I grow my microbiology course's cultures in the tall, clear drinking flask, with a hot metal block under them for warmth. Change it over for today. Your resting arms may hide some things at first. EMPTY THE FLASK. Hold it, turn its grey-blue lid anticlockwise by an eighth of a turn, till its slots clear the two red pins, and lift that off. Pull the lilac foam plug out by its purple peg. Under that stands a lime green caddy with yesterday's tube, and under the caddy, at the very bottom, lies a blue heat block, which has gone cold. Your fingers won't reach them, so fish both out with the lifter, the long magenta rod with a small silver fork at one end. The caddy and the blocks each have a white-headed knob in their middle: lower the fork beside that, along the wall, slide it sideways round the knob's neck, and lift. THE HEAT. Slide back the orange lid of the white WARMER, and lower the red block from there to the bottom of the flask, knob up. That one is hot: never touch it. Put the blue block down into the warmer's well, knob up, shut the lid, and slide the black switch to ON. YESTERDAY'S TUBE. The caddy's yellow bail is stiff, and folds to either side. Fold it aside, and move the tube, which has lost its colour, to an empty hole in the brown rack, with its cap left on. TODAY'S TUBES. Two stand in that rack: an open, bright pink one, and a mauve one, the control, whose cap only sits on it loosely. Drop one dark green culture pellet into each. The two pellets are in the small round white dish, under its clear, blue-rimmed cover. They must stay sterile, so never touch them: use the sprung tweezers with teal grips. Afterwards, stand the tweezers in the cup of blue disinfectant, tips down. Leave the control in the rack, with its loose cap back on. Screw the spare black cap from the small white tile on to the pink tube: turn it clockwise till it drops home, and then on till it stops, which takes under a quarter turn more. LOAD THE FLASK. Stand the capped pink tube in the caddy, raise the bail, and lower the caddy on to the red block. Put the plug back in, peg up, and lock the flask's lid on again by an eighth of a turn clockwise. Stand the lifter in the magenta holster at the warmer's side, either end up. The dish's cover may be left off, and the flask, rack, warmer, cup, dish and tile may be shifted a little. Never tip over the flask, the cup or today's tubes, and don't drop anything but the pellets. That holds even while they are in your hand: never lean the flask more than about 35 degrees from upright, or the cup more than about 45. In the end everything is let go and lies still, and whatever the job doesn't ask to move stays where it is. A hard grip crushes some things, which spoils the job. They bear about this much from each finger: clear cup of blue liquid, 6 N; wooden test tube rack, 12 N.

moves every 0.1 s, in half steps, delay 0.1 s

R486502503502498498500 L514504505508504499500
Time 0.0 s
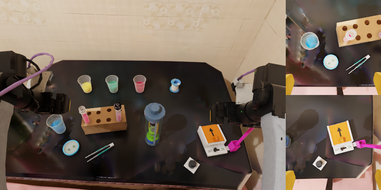C550 R574627334502590544600501492093 L425623344502588548600500497093

R474502506506496495500 L529508512514510497500
R445500511509490493500 L553514509524518496500
R427492512517486492500 L571506508536524495500
R445482509519492492500 L561492507536518495500
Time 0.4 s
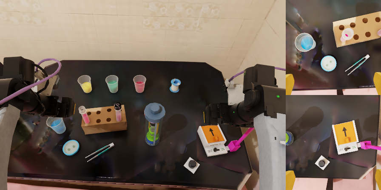C550 R566629335500590543600500501093 L431630344505586550599500490093

R446476507522494494500 L559482509536518493500
R443476509522492496500 L561484513535518491500
R427480510522488496500 L571498508533522489500
R419480511522486498500 L575498504533524487500
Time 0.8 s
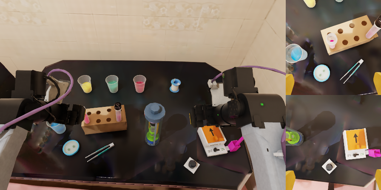C550 R554628335497587550599498511093 L440633343512580559598501479093

R421478513524488500500 L573490504535526485500
R421476515524490502500 L575486506537526485500
R421476517526492504500 L577486505535526483500
R421474519529494508500 L581484503535526483500
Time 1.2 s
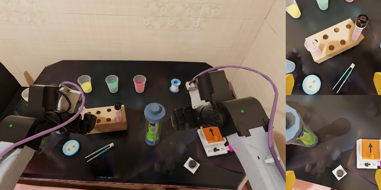C550 R539627336490583555597496523093 L450636342523572565594501466093

R422472521529496510500 L579482503534526481500
R449472518525502510500 L557476505529520483500
R448474523527504512462 L557474505529518481500
R440482527527506514462 L565474504530522479500
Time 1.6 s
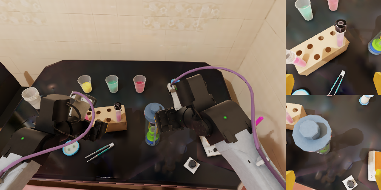C550 R528626338485578560596497528075 L458638342532564569590501457093

R422484529530504518480 L578484497532526477500
R429490536530510521500 L586486497534530475500
R444496543530518523500 L594482498538532471500
R463496541526518520500 L580474501534526473500
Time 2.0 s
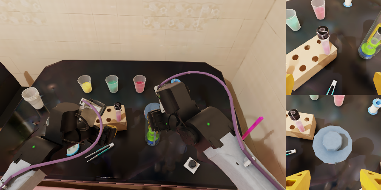C550 R517629340480572566596500529056 L470644340546556569583500445093

R477488534521516516500 L582470501537526469500
R486482529519514512500 L587466503541526464500
R490486521515510511500 L578468499537524467500
R493490515511508507500 L582468501539526462500
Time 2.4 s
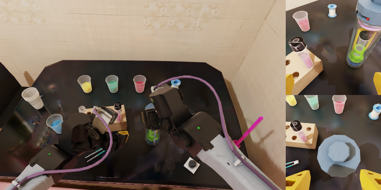C550 R514630343480567571597503525056 L481649339559544568576500435093

R495488512508506505500 L589464504545526458500
R495486510508504505500 L573468504537522465500
R495486510508504505500 L570470502537520461500
R495486508508504505500 L571472504540520456500
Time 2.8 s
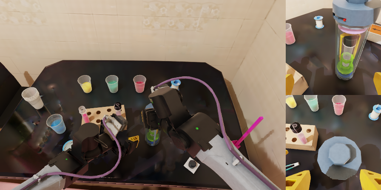C550 R514630343480566572597504524056 L491653340568530567570500428093

R497490506506504503500 L566470500540520456500
R498494504 L556478501537518461500
R500496502 L547460506539514460500
L543456508537512461500
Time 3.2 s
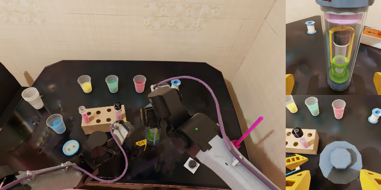C550 R513629344480564575597505522056 L499662342575517564565499424093

L536460501531512467500
L526458496526510472500
L517458492520508478500
L513470491515508483500
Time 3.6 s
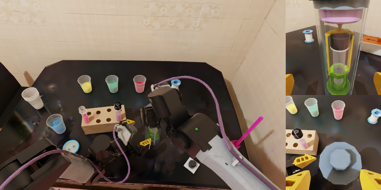C550 R513629344480563575597505522056 L502664344577506564564500423093

L511484491509508489500
L511494491505508492500
L511498491503508494500
L511500491501506494500
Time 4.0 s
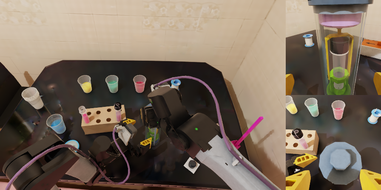C550 R513629344480563575597505522056 L503664344577504564564500423093

L511500491502506496500
L509494491503506494500
L509490491503506494500
L509488491503506494500
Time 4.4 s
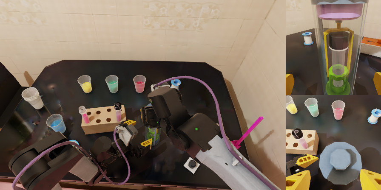C550 R513629344480563575597505522056 L503666344577505563564500423093

L507486491503506494500
L507486491503506494500
L507486491503506494500
L507488491504506496500
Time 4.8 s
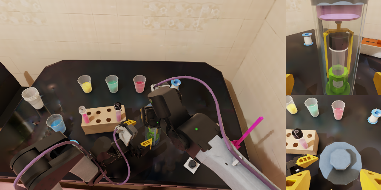C550 R513629344480563575597505522056 L503665344578503563563500422093

L507494493
L504498496
hold
hold
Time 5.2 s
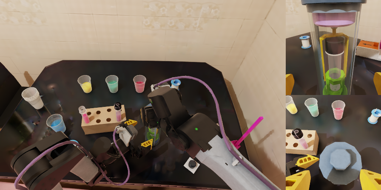C550 R513629344480563575597505522056 L504664343579501561561500421093

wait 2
R505496512500502500500 L507504511498496500500
R510490525500504500500 L514506521498494500500
R511500533498506496500 L529506534498494502500
R507508538496506496500 L540502545500494500500
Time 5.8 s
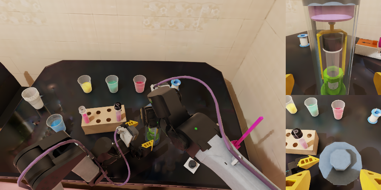C550 R514630346481564574598504521056 L506666344580503560560499420093

R505518536494506495500 L546496546502494500500
R507524534491506493500 L546502544500494500500
R503522530492504495500 L535504537
R502520526494504495500 L525506532498494502500
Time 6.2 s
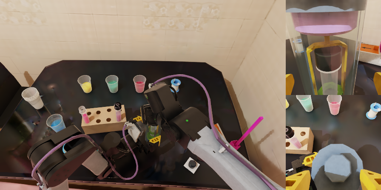C550 R513636349486569571598501519056 L514664348581499558558500419093

R504506520 L510510523498492502500
R505496516 L504510520496492504500
R507488513 L501508516498492502500
R507488513 L499502516498492502500
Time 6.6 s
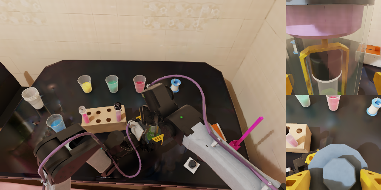C550 R513638350487571569598500518056 L516665349581500558558500419093

R507488513 L500502518498492502500
R507488513 L499500516498492502500
R505488512502500500460 L499502514498494502460
R503492506500500500460 L499502510498496502460
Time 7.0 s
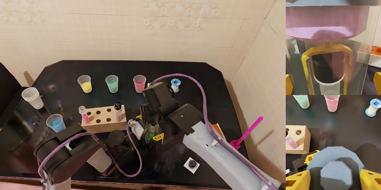C550 R514637352488570570599500517036 L516665351580500560560500420073

R500498502500498500464 L501502506500498502460
R500498500500498500470 L502502502500500502460
R500498500500498500470 L502502500500500502460
R500498500500500500470 L502502500500500502460
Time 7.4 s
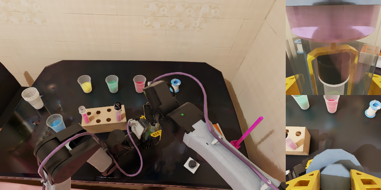C550 R514637352488571570598500518032 L515665351579500561561499421068

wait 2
L502506500
L502510500
R496504498500492500490 L502510500
R494510495500484500490 L502510500
R492504495500472502490 L502510500
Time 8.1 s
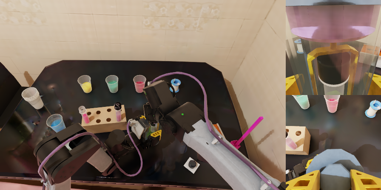C550 R514637352486571569598500520032 L515665351579500561561499421068

R489496493502462502490 L502510500
R487498493502452502490 L502510500
R485500491502446500490 L502510500
R485502489504442500490 L502510500
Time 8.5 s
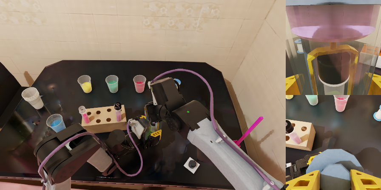C550 R514637352475572564593501536032 L515665352579500562562499421068

R485502485506440499490 L502510498
R484502483506440499490 L502510498
R484502481506438499490 L502510498
R484502481506438499490 L502510498
